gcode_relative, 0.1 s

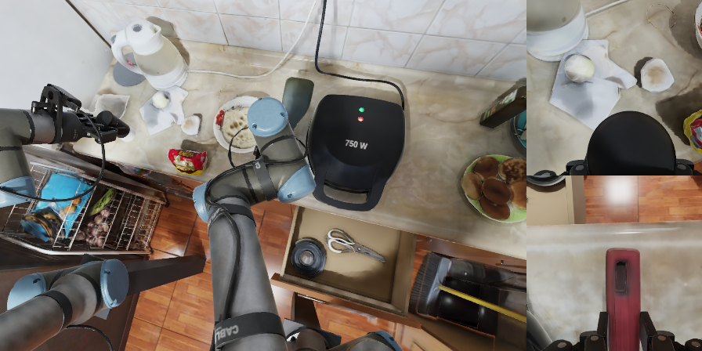R 503 -152 85, -1 0 -100, 3 100 0, 29. L 478 325 200, 47 -17 -87, -34 -94 0, 48. Camera 294 -250 814, 22 18 -96, 25 -96 -13

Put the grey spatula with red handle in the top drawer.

T1 G91 G1 X-1.2 Y0.1 Z6.1 A0.0 B-0.2 C1.7 S0.0
T2 G91 G1 X0.0 Y0.0 Z0.0 A0.0 B0.0 C0.0 S7.9
